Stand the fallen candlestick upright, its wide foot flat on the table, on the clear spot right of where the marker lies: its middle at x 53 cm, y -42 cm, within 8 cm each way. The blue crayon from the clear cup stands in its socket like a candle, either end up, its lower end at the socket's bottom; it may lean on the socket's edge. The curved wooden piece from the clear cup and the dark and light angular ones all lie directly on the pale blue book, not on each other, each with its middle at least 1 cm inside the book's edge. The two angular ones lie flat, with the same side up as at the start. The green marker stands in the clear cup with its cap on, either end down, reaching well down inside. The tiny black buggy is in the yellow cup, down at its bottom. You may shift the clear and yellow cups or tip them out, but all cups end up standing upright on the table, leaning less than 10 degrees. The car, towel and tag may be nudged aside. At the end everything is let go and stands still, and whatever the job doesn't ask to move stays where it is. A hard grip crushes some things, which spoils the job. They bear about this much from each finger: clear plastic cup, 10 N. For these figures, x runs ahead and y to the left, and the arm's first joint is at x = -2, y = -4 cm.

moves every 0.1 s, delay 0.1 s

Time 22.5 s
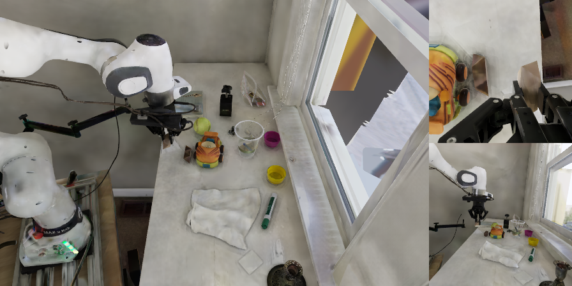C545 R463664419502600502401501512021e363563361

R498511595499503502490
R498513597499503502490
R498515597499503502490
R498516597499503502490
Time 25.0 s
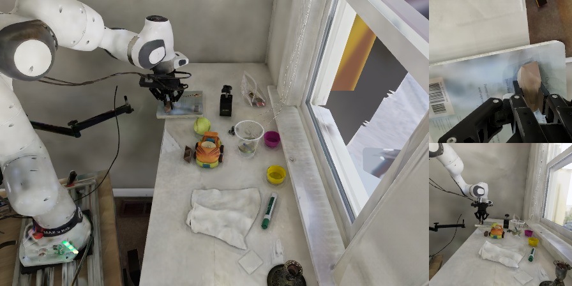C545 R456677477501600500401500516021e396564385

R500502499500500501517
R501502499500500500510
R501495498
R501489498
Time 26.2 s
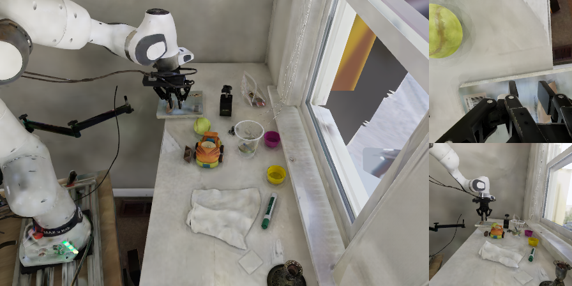C545 R467666458508600499401508514031e385561376

R511495402499494489500
R511501405500494488500
R508507416500494489500
R506511427500494490500
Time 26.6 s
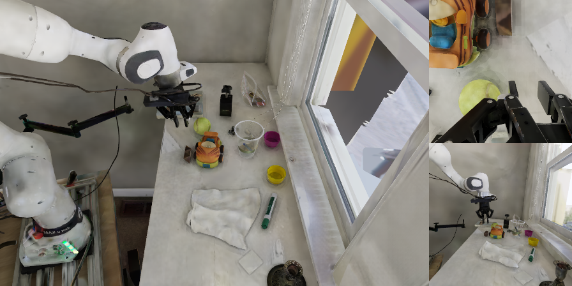C545 R475667432517598498402517511031e374561368

R501509447500495493500
R498507462500495494500
R496501478501496496500
R495497487501496497500
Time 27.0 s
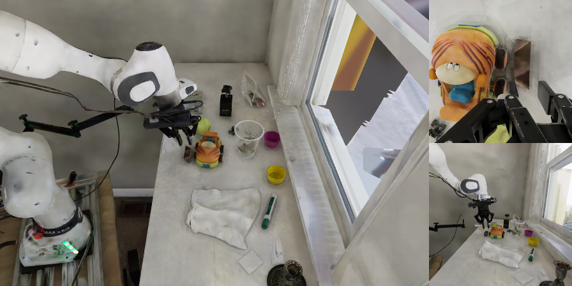C545 R477671420522598497403522508031e370561365

R495494492501497498500
R496493493501497498500
R496493493501497498500
R496494493501497498500
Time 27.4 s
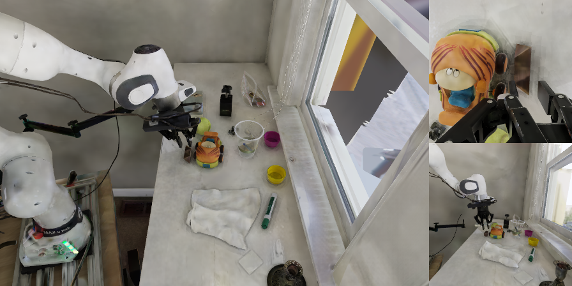C545 R477671419522597498403523507031e369561364

R495494494
R495496496
R496498499
R498500501
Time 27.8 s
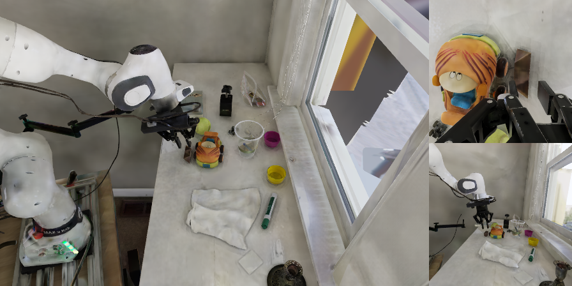C545 R476670417524597498403525505031e366562363

R499501503
R500502503
R501501504
R501501504
R501501504
R501501503
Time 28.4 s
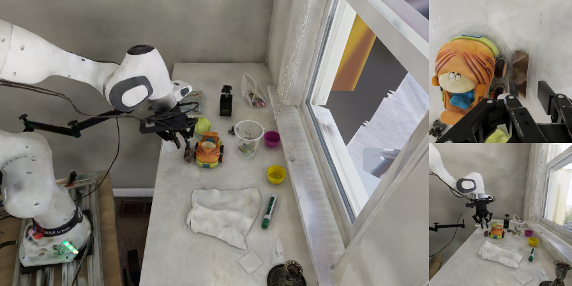C545 R476669417525597499403525505031e365562362

R501501503
R502501502
R502500502
R502500501
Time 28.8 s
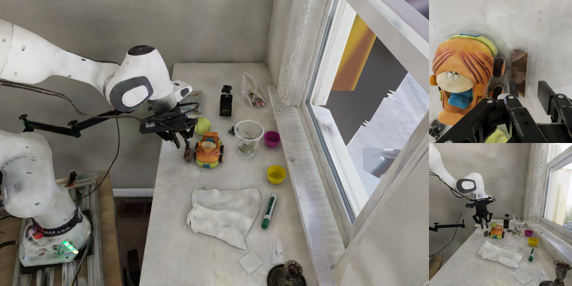C545 R475670417524597499403524505031e365562362

R502499501
hold
hold
hold
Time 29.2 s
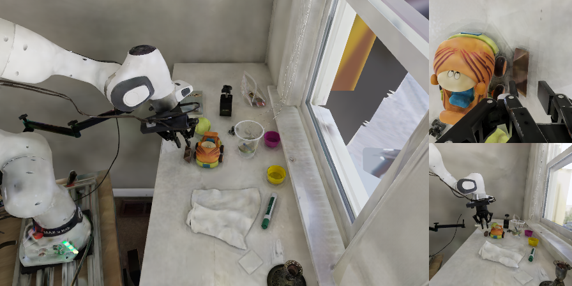C545 R476670418524597499403524505031e366562363

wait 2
R500503500
R501506500
R501507500
R503509501
R503510501
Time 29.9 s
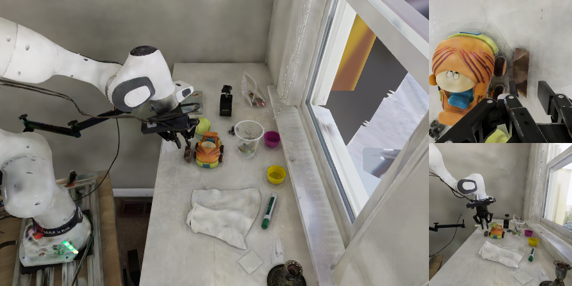C545 R476671418523597499403523505031e367562363

R504510500
R503508499
R503508499
R504509498
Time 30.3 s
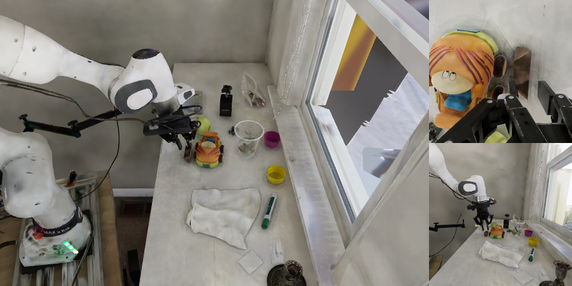C545 R477674419523597500403523505031e369561364

R504509497
R504510497
R504511496
R504511495
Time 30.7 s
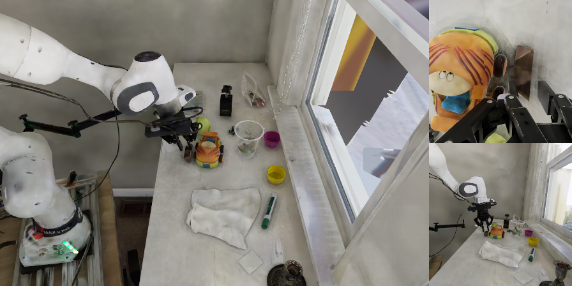C545 R477676420523597500403523505031e371561365

R504511494
R504512493
R504510493498502498500
R503507493498502498500
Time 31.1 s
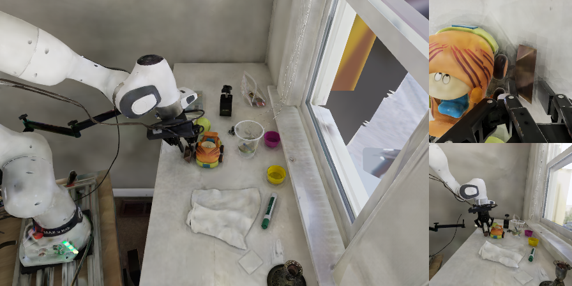C545 R478678420522598501403522505031e374561366

R502505493498502498500
R502502493498501497500
R502501493498501497500
R501501493498501497500
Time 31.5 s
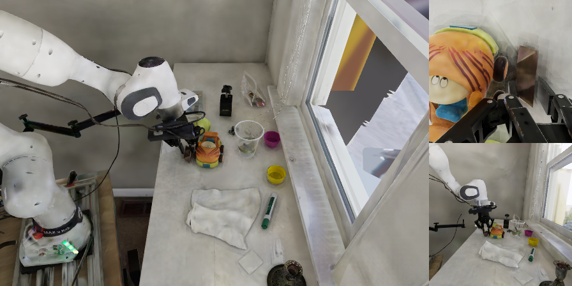C545 R479679420522597500403522505031e375560367

R500502494498502498500
R499501496
R498500498
R498500498
